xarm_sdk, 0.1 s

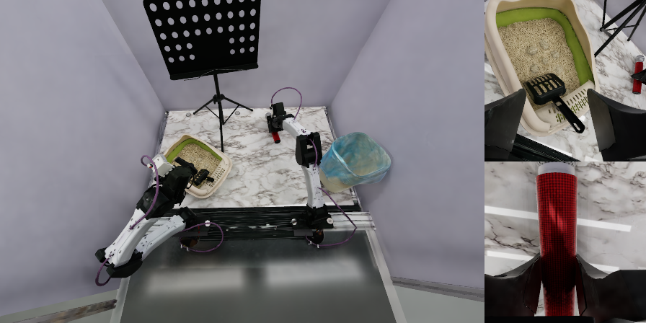R 578 -170 20, 57 11 -81, 19 -98 0, 40. L 186 290 256, 87 25 -43, 45 -78 44, 84. Camera -156 27 961, 47 1 -88, -2 -100 -2
right.set_servo_cartesian([578.1, -169.7, 20.4, 179.8, -35.7, 11.2])
right.set_gripper_position(404)
left.set_servo_cartesian([186.2, 290.2, 256.1, 134.4, -51.7, 68.5])
left.set_gripper_position(850)

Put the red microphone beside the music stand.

right.set_servo_cartesian([588.2, -159.9, 20.0, 180.2, -39.4, 11.9])
right.set_gripper_position(0)
left.set_servo_cartesian([186.2, 290.3, 256.2, 134.4, -51.7, 68.5])
